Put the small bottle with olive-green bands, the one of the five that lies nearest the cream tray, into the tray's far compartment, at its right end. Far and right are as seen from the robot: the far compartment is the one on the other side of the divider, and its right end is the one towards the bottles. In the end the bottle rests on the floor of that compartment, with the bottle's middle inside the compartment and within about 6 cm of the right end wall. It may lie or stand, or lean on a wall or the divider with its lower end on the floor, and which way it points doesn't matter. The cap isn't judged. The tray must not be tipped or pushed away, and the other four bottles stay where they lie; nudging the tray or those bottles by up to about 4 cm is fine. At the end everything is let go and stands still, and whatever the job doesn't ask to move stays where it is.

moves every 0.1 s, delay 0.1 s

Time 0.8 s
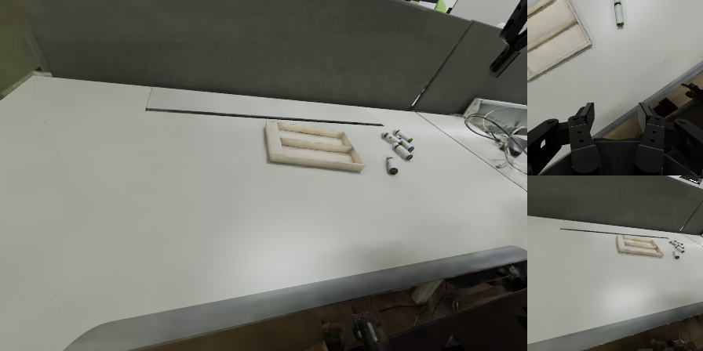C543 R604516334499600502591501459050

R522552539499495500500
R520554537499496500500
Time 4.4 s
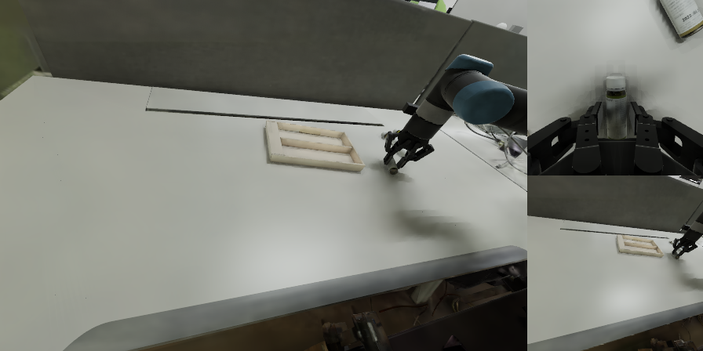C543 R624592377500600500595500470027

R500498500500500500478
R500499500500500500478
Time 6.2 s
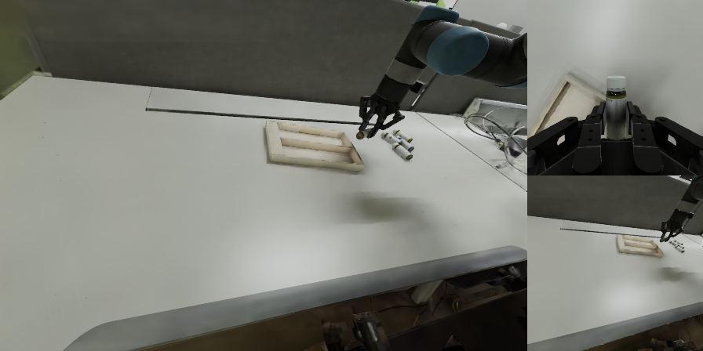C543 R594576390500600500556500417022

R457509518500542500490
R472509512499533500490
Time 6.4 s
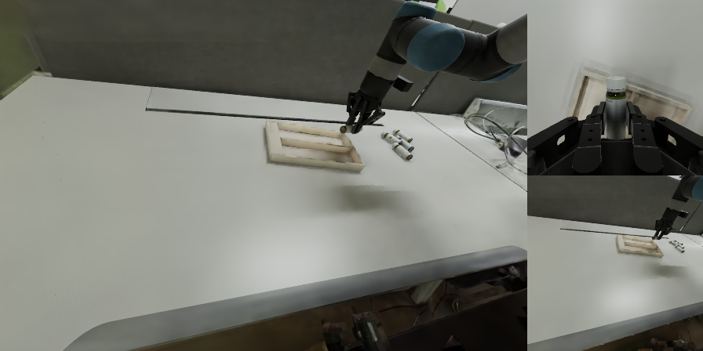C543 R585577395500600500532500405022

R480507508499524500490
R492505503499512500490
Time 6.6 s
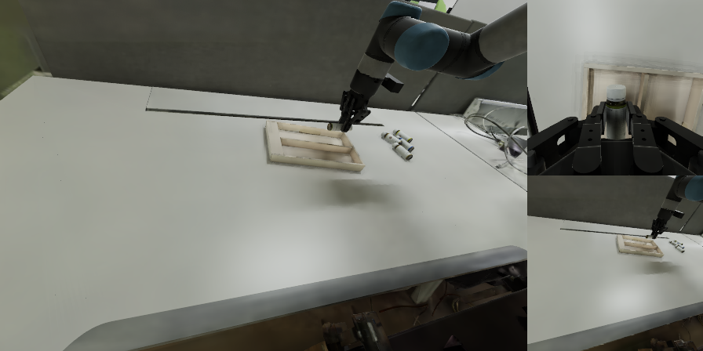C543 R580579397500600500512500401022

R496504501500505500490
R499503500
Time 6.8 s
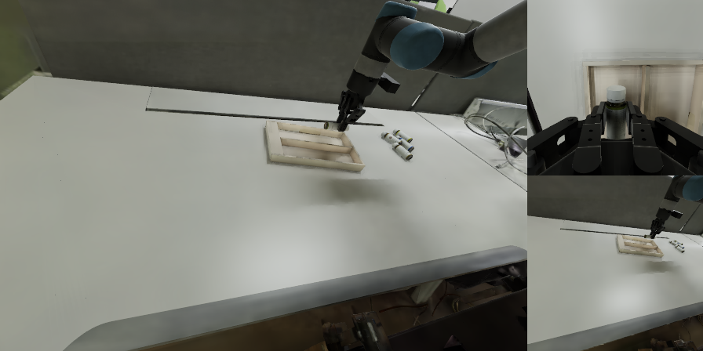C543 R579579397500600500505500400022

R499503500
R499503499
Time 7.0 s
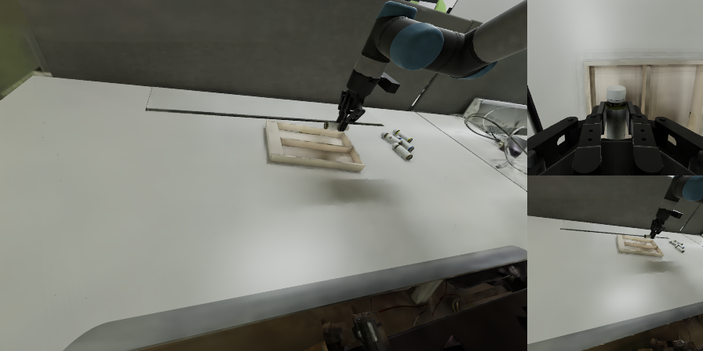C543 R579579398500600500505500400022

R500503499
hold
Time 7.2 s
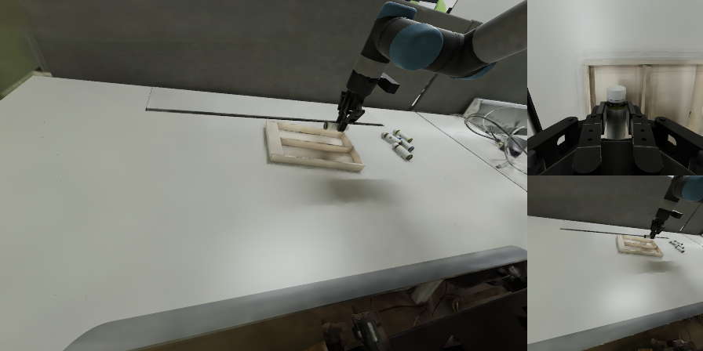C543 R578579397500600500505500400022

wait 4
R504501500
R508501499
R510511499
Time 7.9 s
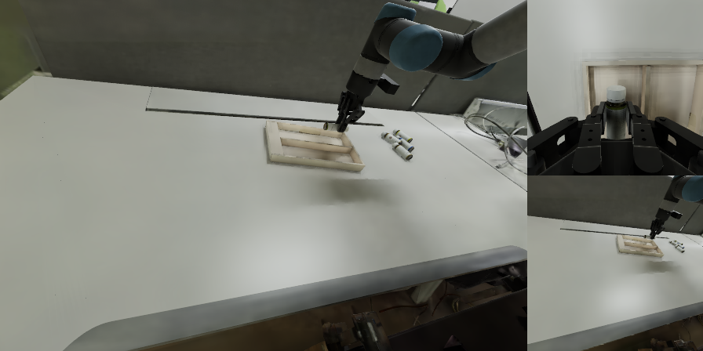C543 R579580397500600500505500400022

R508519500
R505522501
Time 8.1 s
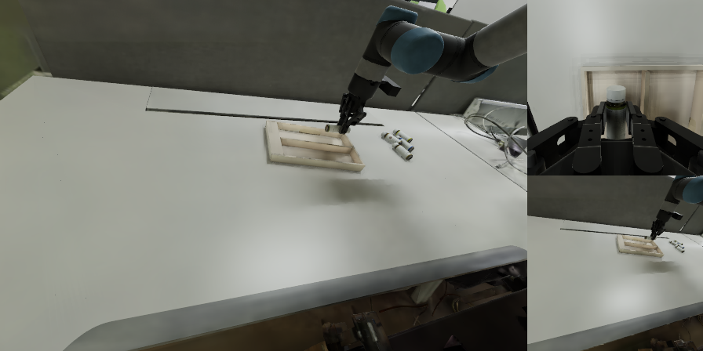C543 R581582397500600500505500400022

R502519500
R501514500
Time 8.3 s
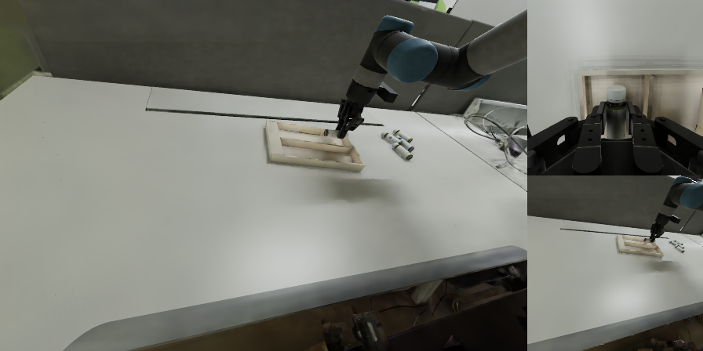C543 R581587397500600500505500400022

R501511500
R501508500
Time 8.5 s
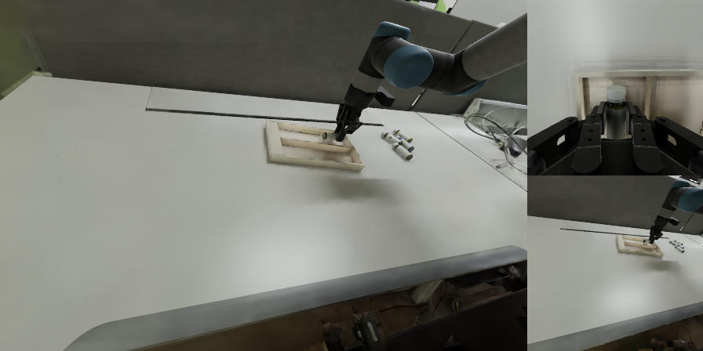C543 R581588397500600500505500400022

R501507500
R501504500
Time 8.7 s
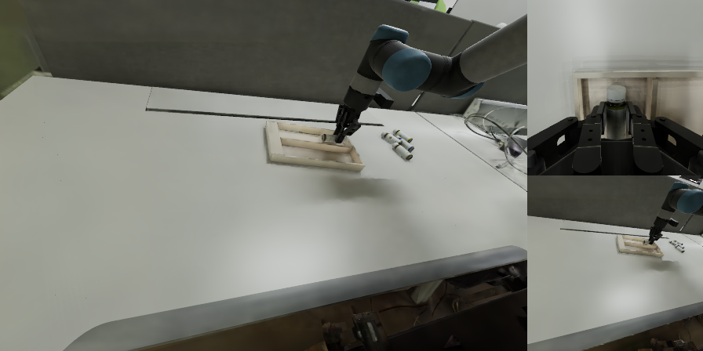C543 R581590397500600500505500400022

hold
hold
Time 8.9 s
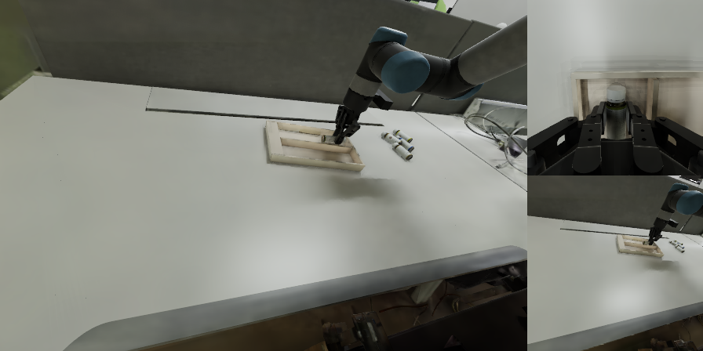C543 R581591397500600500505500400022

hold
R501499500500500500518
